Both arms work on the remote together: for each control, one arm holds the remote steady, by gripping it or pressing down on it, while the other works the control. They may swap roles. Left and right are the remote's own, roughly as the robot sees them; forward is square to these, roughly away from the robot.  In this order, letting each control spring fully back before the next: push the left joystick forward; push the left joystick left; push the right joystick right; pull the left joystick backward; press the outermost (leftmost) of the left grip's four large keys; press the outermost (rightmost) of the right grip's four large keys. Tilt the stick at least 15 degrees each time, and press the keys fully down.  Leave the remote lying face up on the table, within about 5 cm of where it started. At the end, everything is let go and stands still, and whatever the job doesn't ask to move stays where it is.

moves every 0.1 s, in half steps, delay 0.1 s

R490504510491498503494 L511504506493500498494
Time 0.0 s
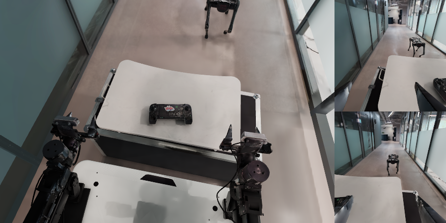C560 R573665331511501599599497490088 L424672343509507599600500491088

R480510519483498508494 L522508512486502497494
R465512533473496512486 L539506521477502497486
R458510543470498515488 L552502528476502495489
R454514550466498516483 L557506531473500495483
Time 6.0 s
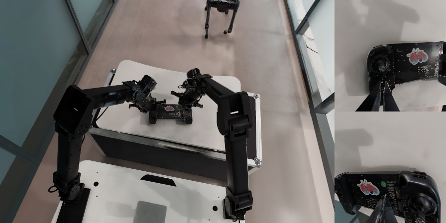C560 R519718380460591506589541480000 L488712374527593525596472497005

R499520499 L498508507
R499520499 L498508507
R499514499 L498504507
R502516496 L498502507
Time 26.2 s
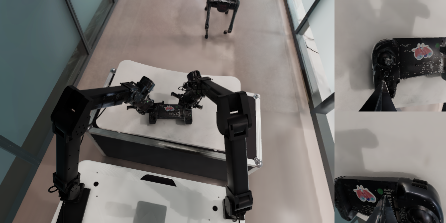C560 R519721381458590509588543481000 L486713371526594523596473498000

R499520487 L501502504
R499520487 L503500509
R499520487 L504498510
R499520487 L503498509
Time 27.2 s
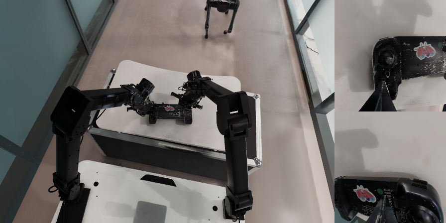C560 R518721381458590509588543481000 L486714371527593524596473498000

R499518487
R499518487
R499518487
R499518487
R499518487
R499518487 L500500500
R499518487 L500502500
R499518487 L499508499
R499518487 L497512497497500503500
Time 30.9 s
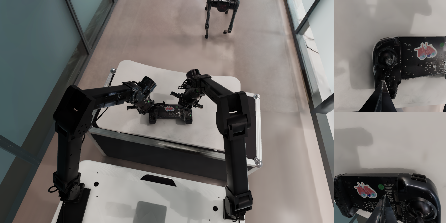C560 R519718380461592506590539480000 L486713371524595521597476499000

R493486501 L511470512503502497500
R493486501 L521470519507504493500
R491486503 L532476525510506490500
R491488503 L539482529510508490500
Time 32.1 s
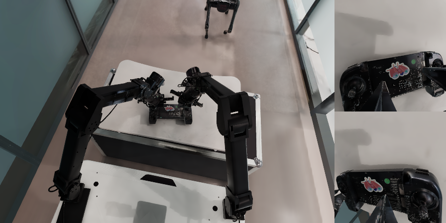C560 R518715379460591506589540480000 L499712381533590528594469489000

R530494482509494489500 L514518506507502493500
R534496481510492488500 L508524500506502494500
R537500481510490488500 L504526496504502496500
R536502485510490488500 L503522497504502496500
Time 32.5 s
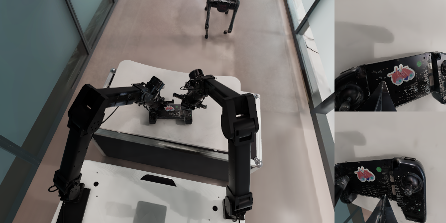C560 R523713375464593508592537485000 L499718380534589529594468488000

R527504494507494490500 L506510500506502494500
R526506495507494490500 L500514494
R524508496507494490500 L496518490
R524506496507494490500 L495522489
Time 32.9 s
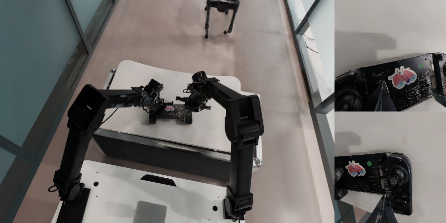C560 R527713373468594510594533490000 L499720381537587533593465487000

R523508501506494492500 L493520487494502503500
R521510502506494492500 L492520486493502504500
R521512502506494492500 L492520486493502504500
R518510502504496493500 L492520486494502506500
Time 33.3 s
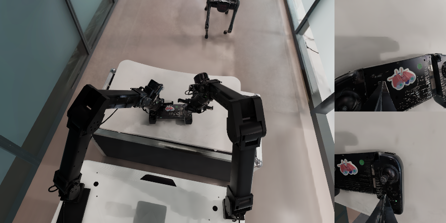C560 R530714372471595512595529494000 L500720381538586534592464486000

R515508505503496494500 L492520486494502506500
R511506503503498494500 L492518486494502506500
R507506502 L492520486494502506500
R506506500 L492518486494502506500
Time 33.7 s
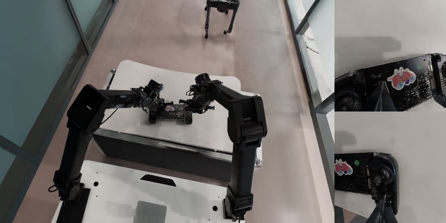C560 R532715372473595513596527496000 L500720381538586534592464486000

R504504502 L492518486494502506500
R504504502 L492520486493502504500
R503504500 L492518486493502504500
L492518486494502506500
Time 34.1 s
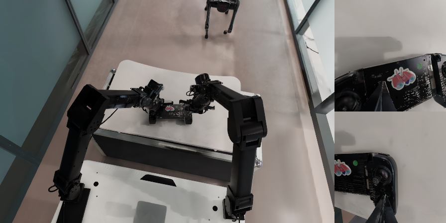C560 R533715372474596513596527496000 L500720381538586534592464486000

L492520486494500506500
L492520486494500506500
L492518486494502506500
L492518486494500506500
L492520486494500506500
L492520486493500507500
R500502500 L492518486493502507500
R500504500 L492520486493500507500
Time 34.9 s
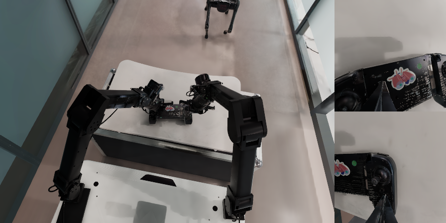C560 R533715372474596514596526496000 L500720381539586534592464486000

R500508497497500500500 L492520486494500506500
R500514497 L492520486494500506500
R500516494494500500500 L492518486494500506500
R500516494 L492518486494500506500
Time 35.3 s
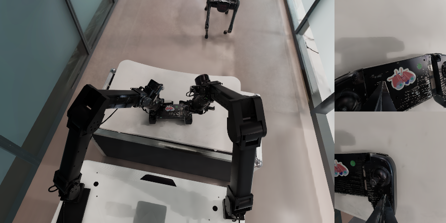C560 R533716372475596513596526496000 L500720381539586534592464486000

R500514494494500500500 L492520486494500506500
R500514494 L492520486494500506500
R502516490 L492518486494500506500
R503520486493500498500 L492518486494500506500
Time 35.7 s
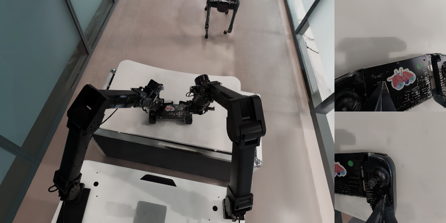C560 R533717372475596512597526496000 L500720381539586534592464486000

R502518487493500498500 L492520486494500506500
R502518487493500498500 L492520486493500507500
R502518487493500498500 L492518486493500507500
R502518487493500498500 L492518486493500507500
R502518487493500498500 L492518486494500506500
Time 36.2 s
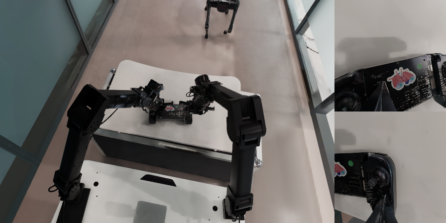C560 R533717372475596512596526496000 L500720381539586534592464486000

R502518487493500498500 L492520486494500506500
R502516487 L492520486494500506500
R502516487 L492518486494500506500
R502516487 L492518486494500506500
R502516487 L492518486494500506500
R502516487 L492520486494500506500
R502516487 L492520486494502506500
R502516487 L492518486494500506500
R499496496494500500500 L496504490493502504500
R496476504494500503500 L500488494494502503500
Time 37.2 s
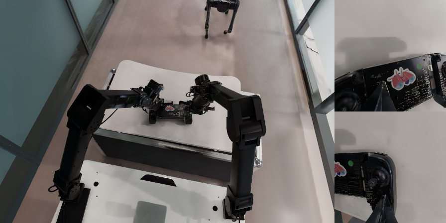C560 R533717372475596512596526496000 L500720381539586534592464486000

R497462503 L503466500494502503500
R496450504 L508442509
R501442501 L511424512
R504436502 L511414512506502494500
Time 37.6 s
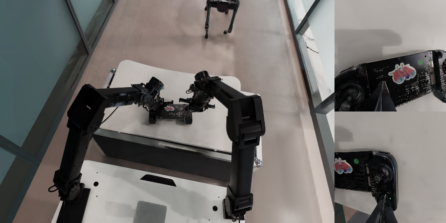C560 R532712372475596508597526495000 L499717380535589529594468488000

R510430499 L503408503506502494500
R516430496501500501500 L496406496506500494500
R519430491503500500540 L489406488506500494540
R520432489504500502540 L485406487506500494540
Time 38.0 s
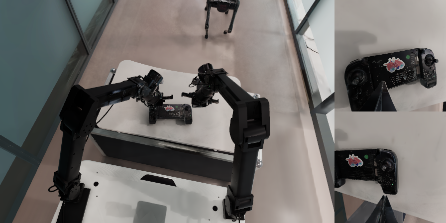C560 R534701372475596509597526495005 L497704378534589529594468487005

R520440489504500502540 L482416484506500494540
R519446491504500502540 L482426484504500496540
R513460493504500502540 L489442488504500496540
R509468495504500502531 L493452493504500496529
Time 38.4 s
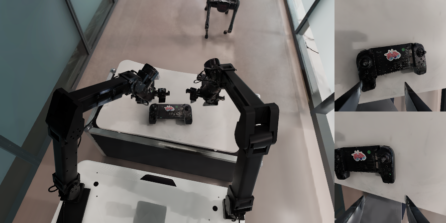C560 R538692370475596510597526496064 L493693374534589529594468488066

R504480499504500502515 L500464500507500496513
R503486500501500501505 L504472504507500496500
R500490500 L505476509507500496500
R500490500 L507476510507502493500
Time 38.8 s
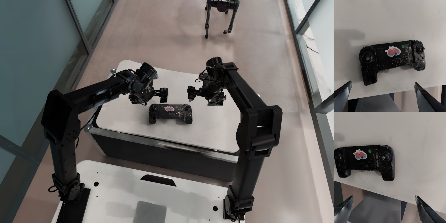C560 R539690370475596511597526496087 L492691373534590528594468488087

R501492501 L507476510507500493500
R500492503 L508474512507500493500
R500492503 L508478509506500494500
R499494501 L506486506
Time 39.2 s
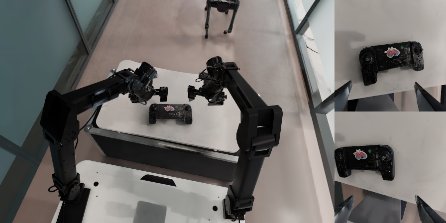C560 R539689370475596511597526496087 L492689373535589530594467487087

L504492504
L504494502
L503496500
hold
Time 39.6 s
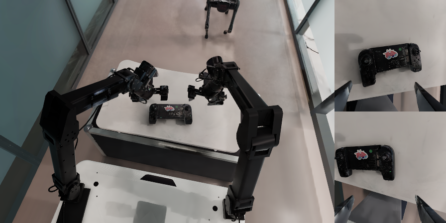C560 R539689370474596511596526496087 L493688374536588531593467487087

hold
hold
hold
hold
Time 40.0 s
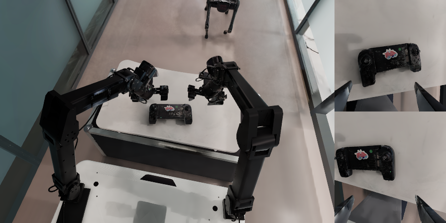C560 R539689370474596511596526496087 L493688374536588531593466487087

hold
hold
hold
hold
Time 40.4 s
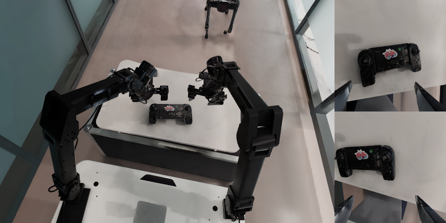C560 R539689370474596511596526496087 L493688374536588531593466487087

hold
hold
hold
hold
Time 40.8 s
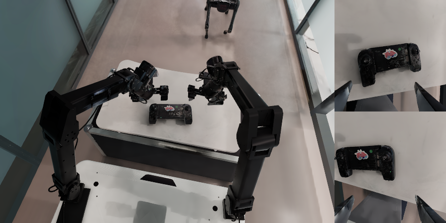C560 R539688370474596511596526496087 L493688374536588531593466487087

done
